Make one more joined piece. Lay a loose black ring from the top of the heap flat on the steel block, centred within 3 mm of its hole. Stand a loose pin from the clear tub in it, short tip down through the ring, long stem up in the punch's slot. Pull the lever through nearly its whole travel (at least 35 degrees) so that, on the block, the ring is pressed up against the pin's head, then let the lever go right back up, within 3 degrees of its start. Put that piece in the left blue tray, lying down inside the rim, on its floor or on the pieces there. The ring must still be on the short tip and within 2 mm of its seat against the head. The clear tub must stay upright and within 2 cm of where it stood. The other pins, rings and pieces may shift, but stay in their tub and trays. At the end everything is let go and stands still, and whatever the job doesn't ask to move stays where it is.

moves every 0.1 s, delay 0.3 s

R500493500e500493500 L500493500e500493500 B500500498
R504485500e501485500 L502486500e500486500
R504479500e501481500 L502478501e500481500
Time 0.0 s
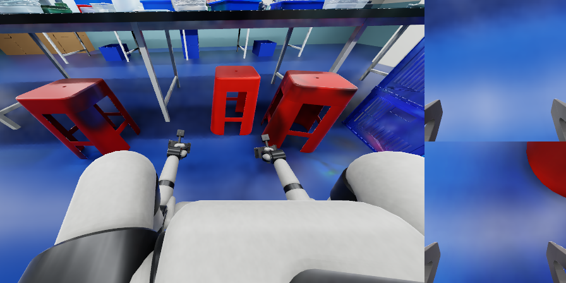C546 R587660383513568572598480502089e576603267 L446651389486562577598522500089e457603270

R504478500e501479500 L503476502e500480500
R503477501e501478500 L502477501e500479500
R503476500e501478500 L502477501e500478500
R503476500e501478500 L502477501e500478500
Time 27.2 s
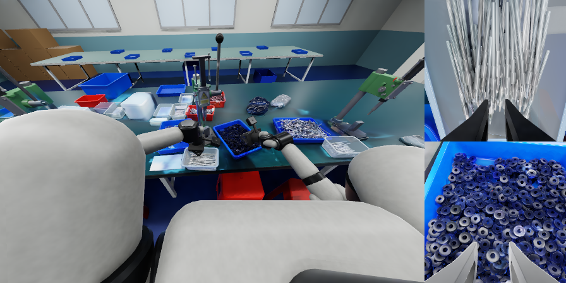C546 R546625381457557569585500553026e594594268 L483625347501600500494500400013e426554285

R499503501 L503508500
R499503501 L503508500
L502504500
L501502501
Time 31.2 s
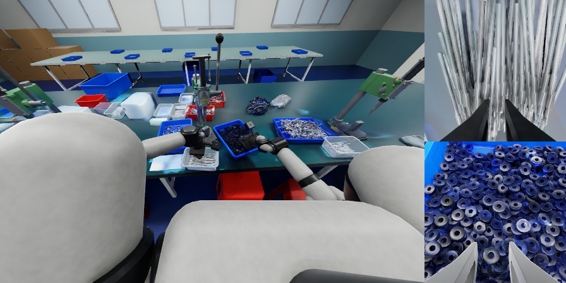C546 R546632383457557570585500553026e592595268 L483633348501600500493500400013e427559285

hold
hold
hold
hold
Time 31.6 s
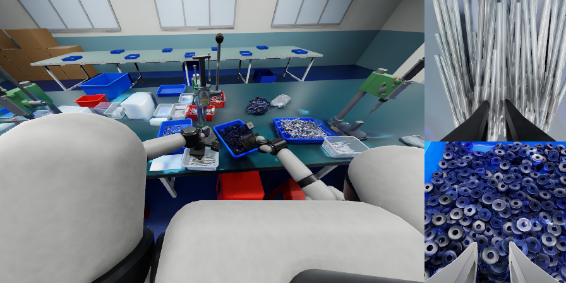C546 R546633383457557570585500553026e592595268 L483634348501600500493500400013e427559285

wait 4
L500501500
L500502499
R500500499 L500502499
R500501499 L500502499
R499501499500500500495 L500502499500500500495
R500501499500500500495 L500502499500500500495
R500500499500500500494 L501502498499500500495
R502501499500501499494 L500502497499500500495
R502500500500501499494 L500502497499500500495
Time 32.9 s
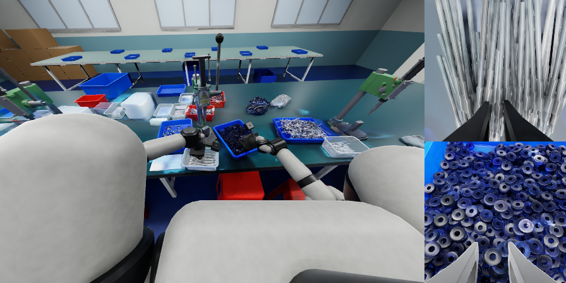C546 R545633383456557570585500553021e592595268 L483634349501600501493501400007e428560285

R503500500500501499494 L500501497499500500495
R503500500500501500495 L500501497499500500507
R503500500500501500495 L500501497
R504500500500501499495 L500501498
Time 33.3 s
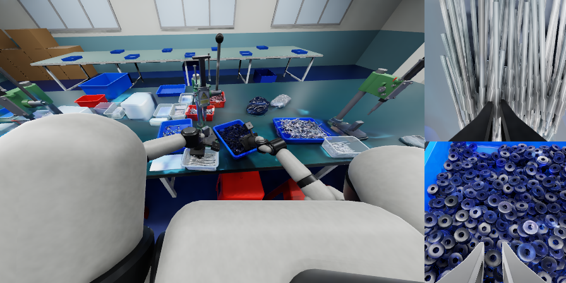C546 R544633383456556570584500554014e591596268 L483634349501600501493501400006e428560285

R504500500500501499507 L500501498
R503500500 L500501498
L500501498
L500501498
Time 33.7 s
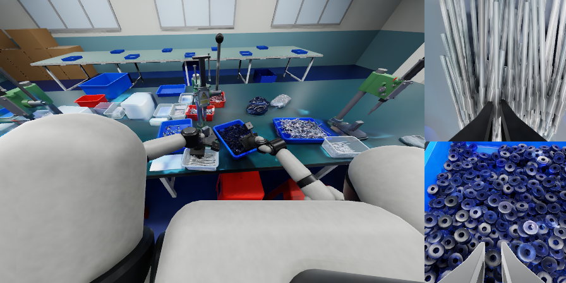C546 R544633383456556570584500554014e591596268 L483634349501600501493501400006e428560285

L500501498
L500501498
L500501498
L500501498
L500501498
L500501498
L500501498
R500492500 L500495498
R500485500 L500488498
R499482500 L501473500502499496500
R498478503 L500462501504498491500
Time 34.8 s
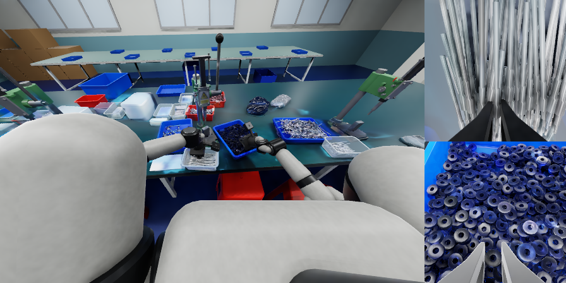C546 R544633382457557570585500553014e591596268 L483634349501600501493501400006e427559285

R497478504 L497457506506496490500
R493477505502499502500 L496464510507496488500
R490474507503499502500 L500471509507496485500
R479472509504498503500 L498480512508495484500
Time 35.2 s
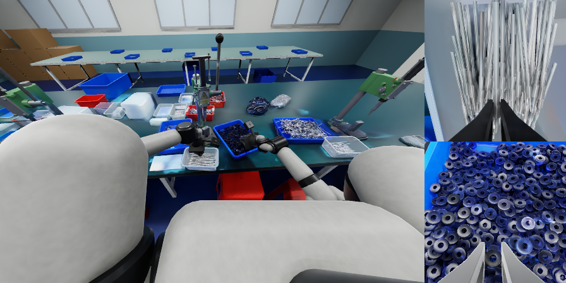C546 R545630381458559569585500553014e592595268 L484622349511599505496506400006e423557281

R470472510505497504500 L499488509508495484500
R463473510505496504500 L500495508507495483500e489499482
R463476510505496504500 L500494509507496483500e490496485
R465477512505497503500 L497492514508495484500
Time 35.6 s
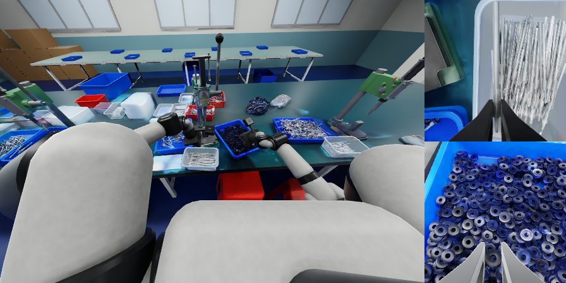C546 R540624383456557570585500553014e591595270 L484614354533593517505517401006e417557275

R466478512505497503500 L496493517508494485500
R465476511506497504500 L499496513507495483500
R465476511506497504500 L499494514507495483500
R465477511505497504500 L498493516508495484500
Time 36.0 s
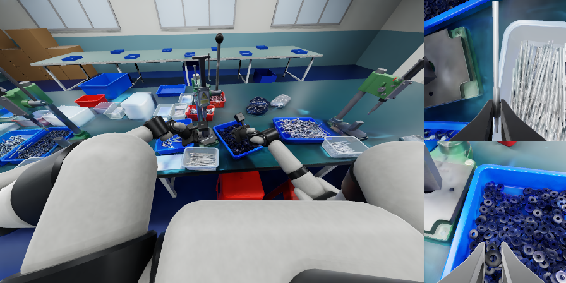C546 R527619385452553570582501557014e585595275 L485612359553580529515524404006e415559268

R464476511505497504500 L499493516508495483500
R465475512506497504500 L500492516508495483500e504514495
R464477511506497504500 L501491516508495483500e506517496
R470484510505498503500 L501489517508495482500
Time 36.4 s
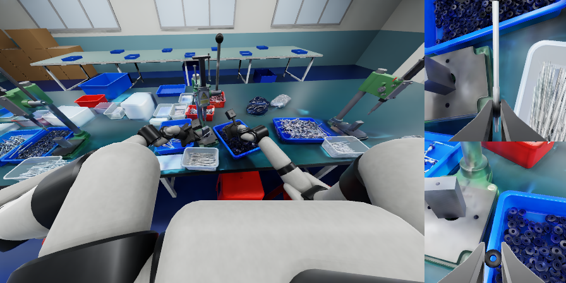C546 R514614388448549570581501559014e579595280 L485611364568562540527529408006e415565264

R474489509504498502500 L501490517508495482500
R479494508503499502500 L500490518508495482500
R480495507503499502500 L501488518509495482500
R482495506503499502500 L500487517508495483500
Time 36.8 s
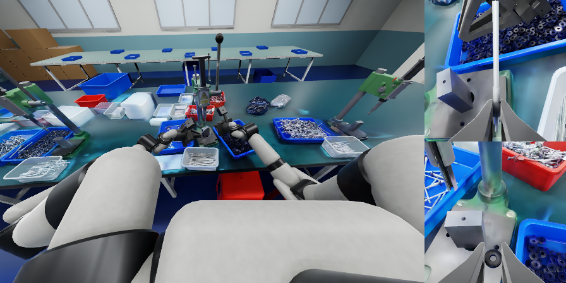C546 R503612391445545570579501561014e572594284 L485609370578539549540530413006e418574263

R484496506 L500488514507495486500
R487494506 L499489512506496489500
R490492504 L499490509504498493500
R492491504 L498490508503498494500
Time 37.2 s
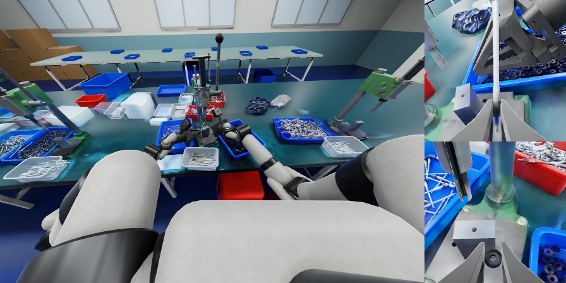C546 R498614393445544571579501561014e568594285 L486608375581517556551528419006e425583262

R491492505 L499488509504498493500
R490494504 L499489510505498492500
R489493504 L499491509504498492500
R490492505 L499489508504498493500
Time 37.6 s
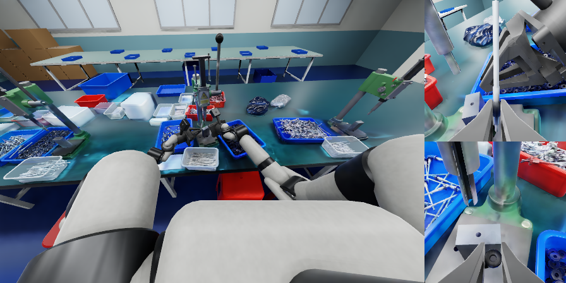C546 R496616393445544571579501561014e566594286 L485607378580506560557526422006e429588263

R492491504 L499489506503499496500
R494489504 L499492504
R496489503 L499492503
R496489503 L498491502
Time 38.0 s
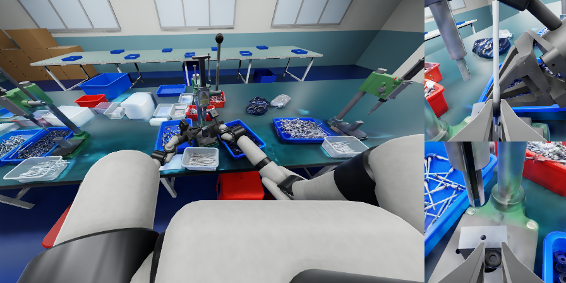C546 R494617394445544571579501561014e565594286 L485606380578497562561523424006e432591264

R496489503 L499491502
R496489503 L499492502
R497492502 L499494502
R497495501 L500495501
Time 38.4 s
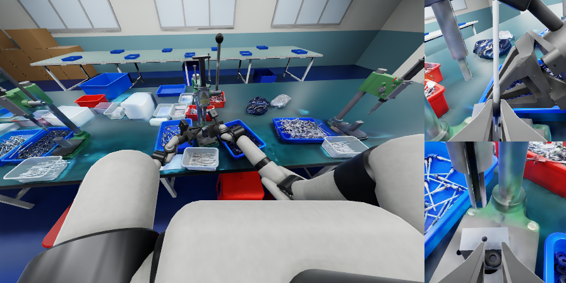C546 R494616394445544571579501561014e564594287 L485606380578497562561523424006e433591264

R498497500 L500496501
R499498500 L500497501
L500497501
L500498500
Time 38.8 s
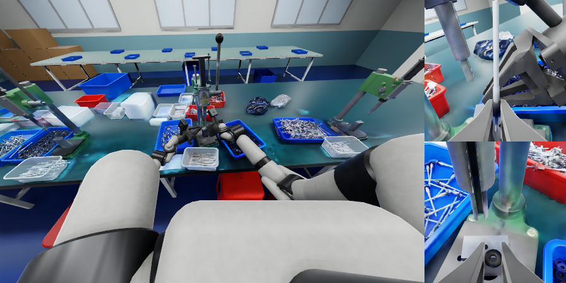C546 R493615394444542571579500562014e564594287 L485606380578497562561523424006e433591264

hold
hold
hold
hold
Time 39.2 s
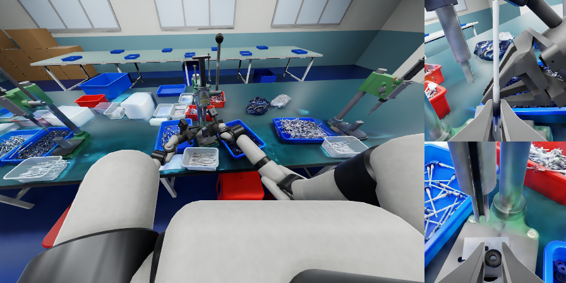C546 R493615394444542571579500562014e564593287 L485605380578497562561523424006e433591264

R498500501
R497501502
R495501502
R495500502
R495500502
R496501503
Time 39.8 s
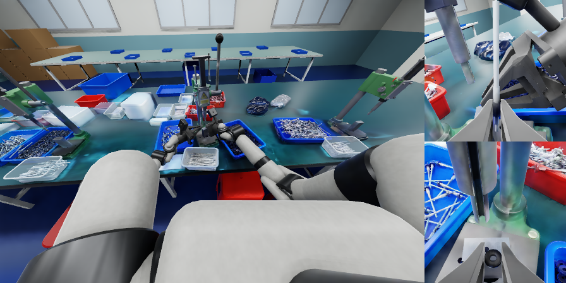C546 R492615395444542571579501562014e563593287 L485605380578497562561524424006e433591264

R496501503
R495501503
R497500502
hold
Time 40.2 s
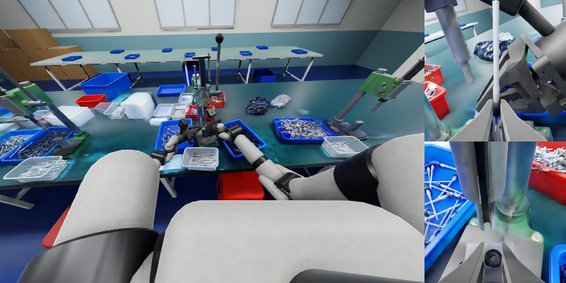C546 R490616396444542571579501562014e562593288 L485605380578497562561524424006e433591264

hold
hold
R499499500
hold
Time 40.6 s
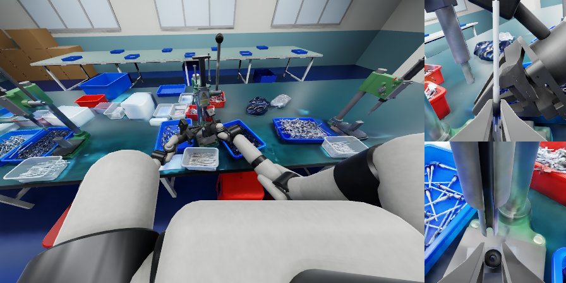C546 R490616396444542571579500562014e561593289 L485605380578497562561524424006e433591264

hold
R499500499
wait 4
R500499500500500500514
R500499500500500500513
R500499500500500500508
hold
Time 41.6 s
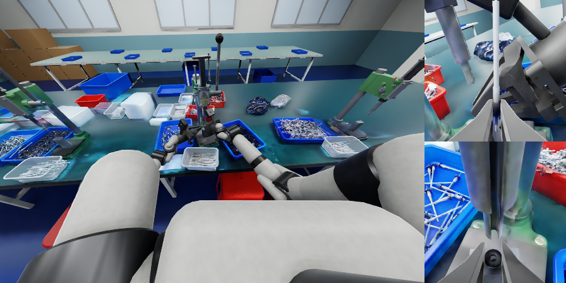C546 R489616396444542571579500562018e561593289 L485605380578497562561524424006e433591264

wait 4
R504496495
R508493490
R512492486502501502500
R514498484504501504500
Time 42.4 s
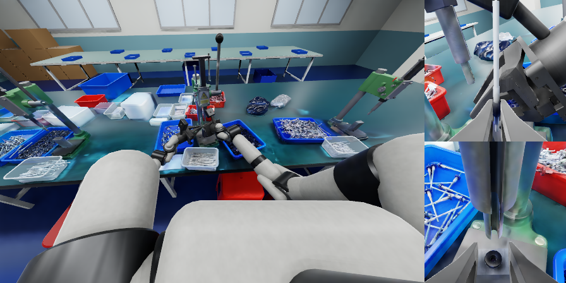C546 R489615396443541571578500562025e562593288 L485605380578497562561524424006e433591264

R514502483509500508535 L507500506
R514500483513500511535 L514501512
R515501483513500512522 L519501516
R514501484513500511505 L520503514
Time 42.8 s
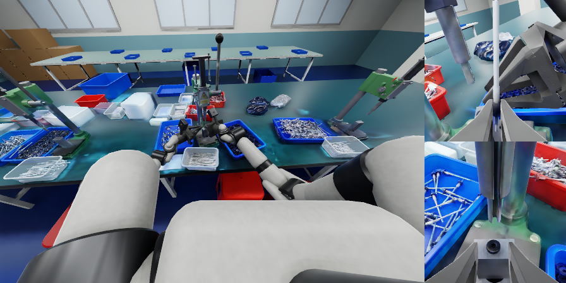C546 R493611391442531575579499562039e567597281 L485605381578496562561523424006e434592265

R510500491509500507500 L513502509
R507499491507500506500 L511503508
R508497492508500506500 L511505509
R509500492507500506500 L512504508
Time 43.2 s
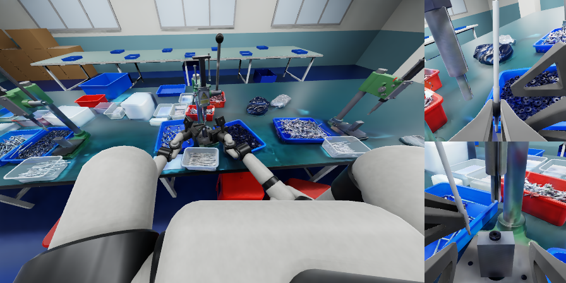C546 R498612385439510579579500561060e570602272 L492604386579495561561523424006e438593270

R507504493505499505500 L511502506
R505504496503500502500 L505504505
R503502499 L502507504
L500508503
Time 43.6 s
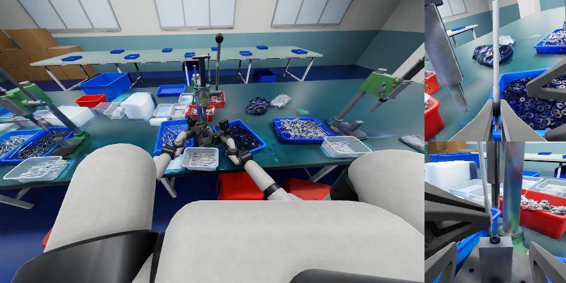C546 R500609382438495579579501562060e570604268 L495605389579495561561523424006e441593272

L500505503
L500504503
L500505502
L500504502
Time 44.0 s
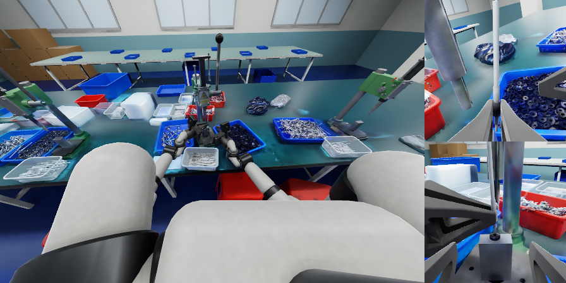C546 R500609382438494579579500562060e570605267 L494607390578495563562522425006e442593274

L500502501
hold
hold
hold
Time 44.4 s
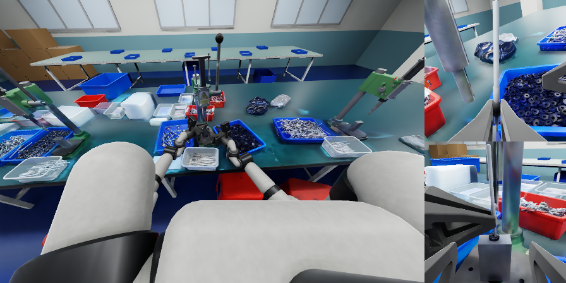C546 R500609382439494579579500561060e570605267 L494608391578495562562522425006e443593275

hold
hold
hold
L499500501
L498500503
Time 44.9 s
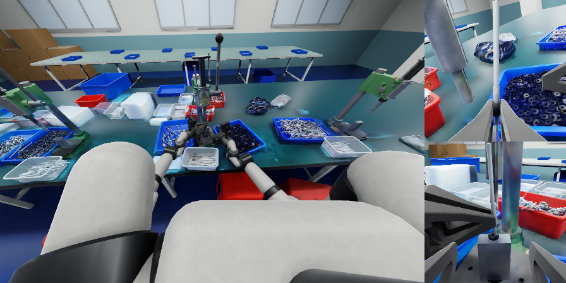C546 R500610382439494579579500561060e570605267 L494608391578496562561523424006e443593275

L497499503
L497499503
L497500503
L497500503
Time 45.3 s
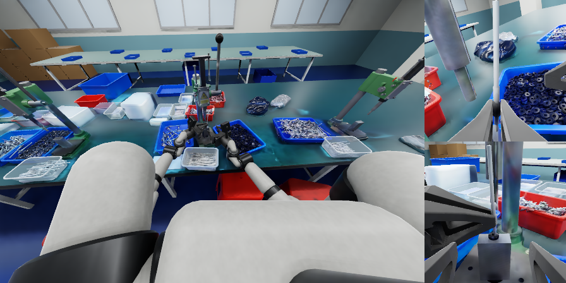C546 R500610382439494579579500561060e570605267 L493609392578496562561523424006e443593275

L498500503
L497499503
L498499502
hold
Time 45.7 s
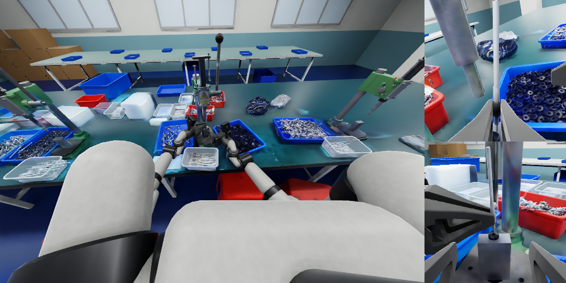C546 R500610382439494579579500561060e570605267 L492609393578496562561523424006e444593276

hold
hold
hold
L500500500
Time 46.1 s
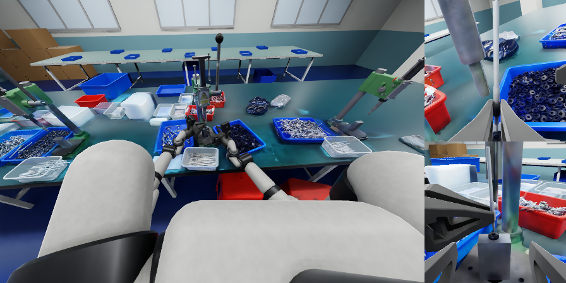C546 R500610382439494579579500561060e570605267 L492609393578496562561523424006e444593277

L500502500
L499502501
L499502501
L499502501
L500502500
L501503499
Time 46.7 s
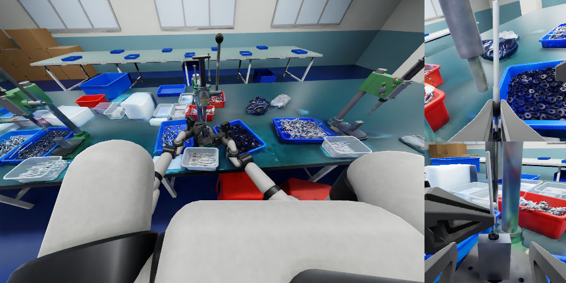C546 R500610382439494579579500561060e570605267 L491610393578496562561523424006e445593277

L501503499
L500505499
L500505499
L500504500
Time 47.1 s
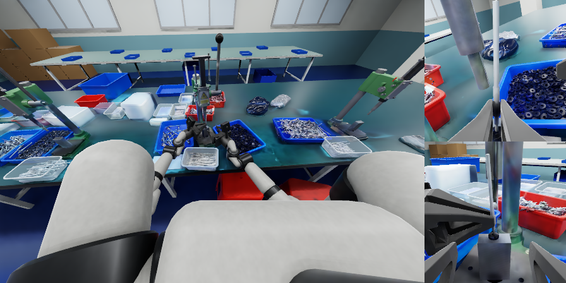C546 R500610382439494579579500561060e570605267 L491610393578496562561523424006e445593278

L500504500
L500503500
hold
hold
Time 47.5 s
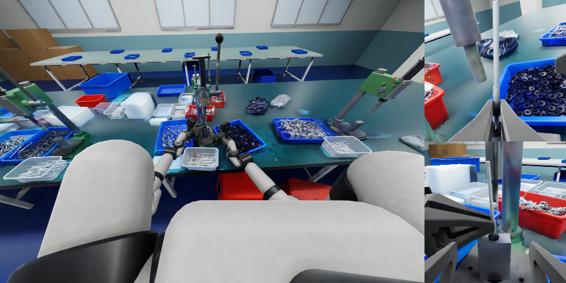C546 R500610382439494579579500561060e570605267 L491612393578496562561523424006e446593278

hold
L499500500498500499500
L499500501495500498500
L499500501493500497500
L500498500494500497500
